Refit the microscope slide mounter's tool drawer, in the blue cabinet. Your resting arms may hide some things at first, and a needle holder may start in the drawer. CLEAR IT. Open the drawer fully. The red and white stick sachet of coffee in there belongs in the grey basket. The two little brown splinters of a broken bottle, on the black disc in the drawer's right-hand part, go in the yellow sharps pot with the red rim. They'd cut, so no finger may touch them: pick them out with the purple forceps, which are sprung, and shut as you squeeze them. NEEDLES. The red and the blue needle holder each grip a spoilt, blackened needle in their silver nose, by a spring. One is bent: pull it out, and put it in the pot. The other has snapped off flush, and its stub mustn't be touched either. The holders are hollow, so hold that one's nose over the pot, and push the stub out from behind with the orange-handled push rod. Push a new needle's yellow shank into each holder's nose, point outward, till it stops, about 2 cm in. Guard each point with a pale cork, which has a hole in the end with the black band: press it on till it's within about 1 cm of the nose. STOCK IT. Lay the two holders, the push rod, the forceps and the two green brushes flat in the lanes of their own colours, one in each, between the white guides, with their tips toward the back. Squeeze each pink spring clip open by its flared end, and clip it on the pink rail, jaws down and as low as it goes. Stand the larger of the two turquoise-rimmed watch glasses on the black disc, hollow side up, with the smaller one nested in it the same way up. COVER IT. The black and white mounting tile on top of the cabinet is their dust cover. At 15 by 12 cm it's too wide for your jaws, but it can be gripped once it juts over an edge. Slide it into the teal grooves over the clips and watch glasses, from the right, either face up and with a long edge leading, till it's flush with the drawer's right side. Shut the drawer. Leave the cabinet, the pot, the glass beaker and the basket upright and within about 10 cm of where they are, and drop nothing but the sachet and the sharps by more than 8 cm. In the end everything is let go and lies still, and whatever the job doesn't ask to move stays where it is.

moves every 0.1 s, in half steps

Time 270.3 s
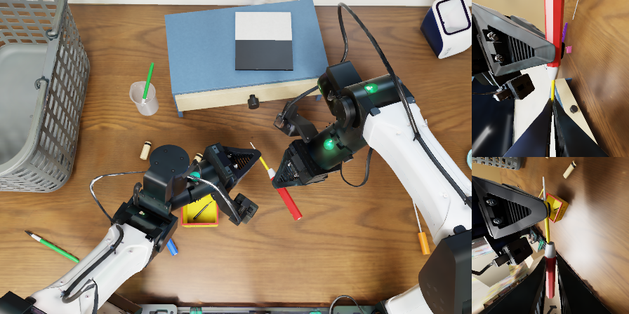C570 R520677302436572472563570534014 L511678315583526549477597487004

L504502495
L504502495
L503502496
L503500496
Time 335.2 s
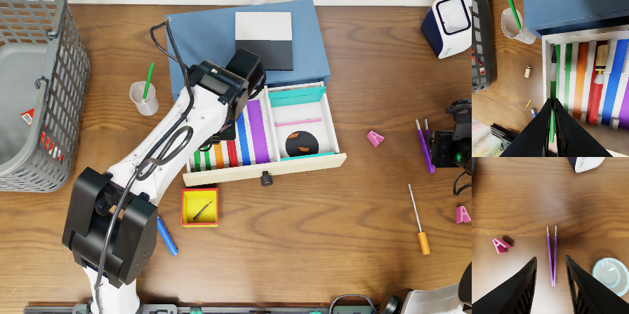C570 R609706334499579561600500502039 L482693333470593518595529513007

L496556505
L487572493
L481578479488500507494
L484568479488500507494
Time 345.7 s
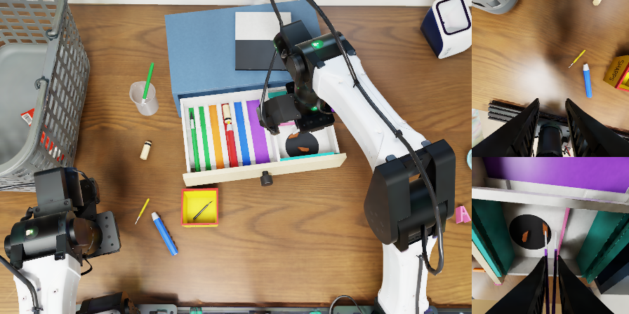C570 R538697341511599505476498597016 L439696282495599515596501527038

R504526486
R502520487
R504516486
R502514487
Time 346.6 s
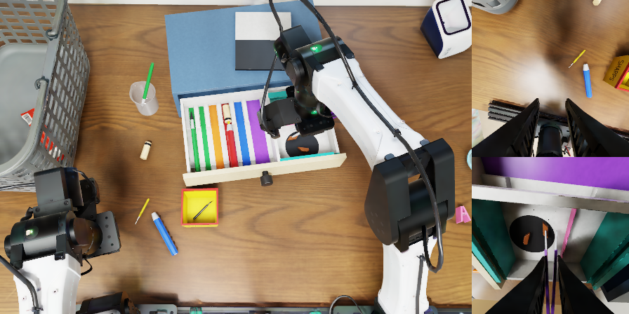C570 R539699340512599504476499597016 L439696282495599515596501527038

R500506496497500499493
R498504497498500501493
R498504497
hold
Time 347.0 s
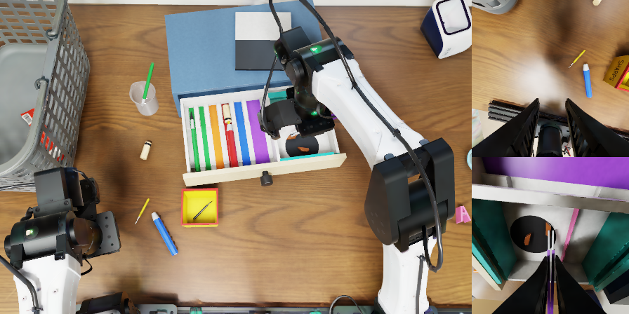C570 R539700339512599503476500597010 L439696282495599515596501527038

hold
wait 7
R498500501500500500506
R500500500500500500506
hold
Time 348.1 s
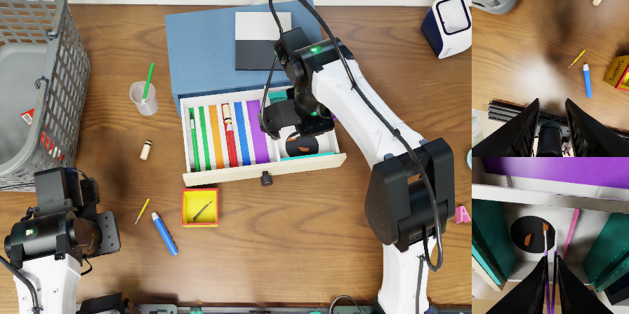C570 R539700339512599503476500597016 L439696282495599515596501527038

hold
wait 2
R500490500
R500480500
R499470503
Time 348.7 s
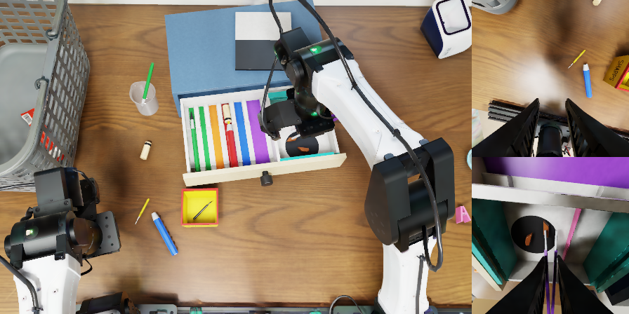C570 R539699339512599502476501597016 L439696282495599515596501527038

R497460506
R495454512
R495456512
R496466509
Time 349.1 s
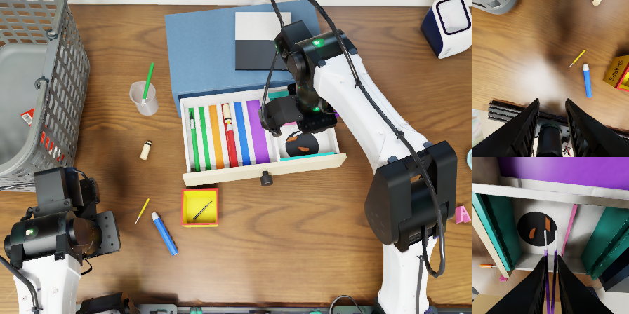C570 R539695339512599502476501597016 L439696282495599515596501527038

R496478509
R498484508
R498484508
R497484506
R497486506
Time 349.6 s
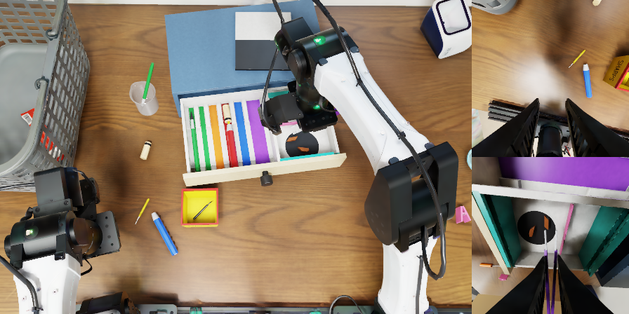C570 R539693339512599503476500597016 L439696282495599515596501527038

R498490505
R499494503
hold
hold
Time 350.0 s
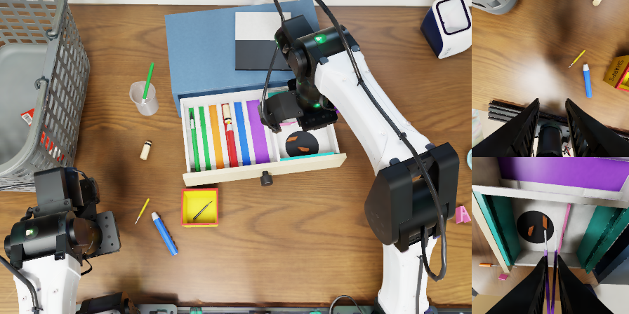C570 R539692340512599504476499597016 L439696282495599515596501527038

hold
R500502496
R500504491
R498506485
R500510479
R502514483
R500520488
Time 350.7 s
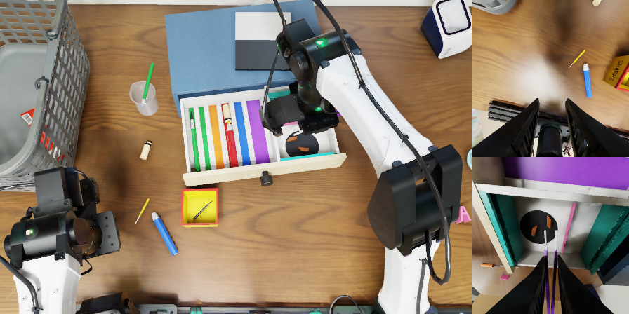C570 R540693338512599504476499597016 L439696282495599515596501527038

R500522491
R500524491
R500524491
R500524491
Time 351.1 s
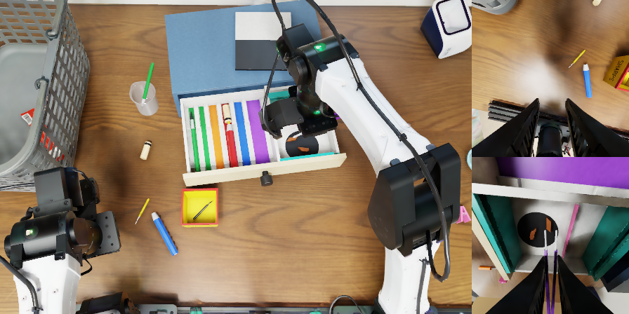C570 R540696338512599504476499597016 L439696282495599515596501527038

R500518491
R500512491
R500510491
R500508491
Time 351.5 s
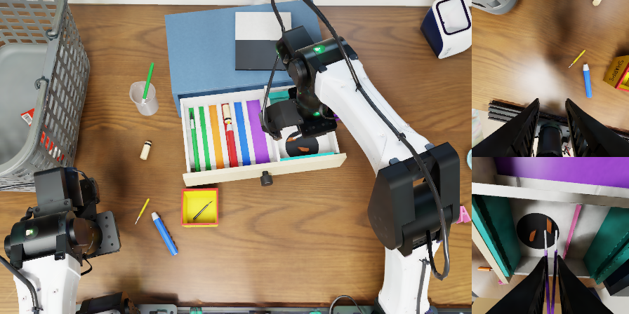C570 R540697338512599503476500597016 L439696282495599515596501527038

R498508492
R499504494
R498502497
hold
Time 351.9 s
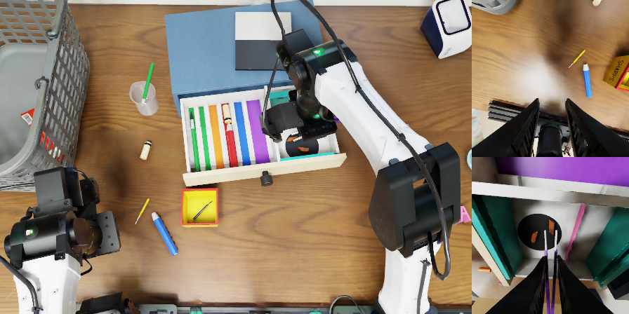C570 R540698337512599503477500597016 L439696282495599515596501527038

hold
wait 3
R496500500
R492500502
R492500502
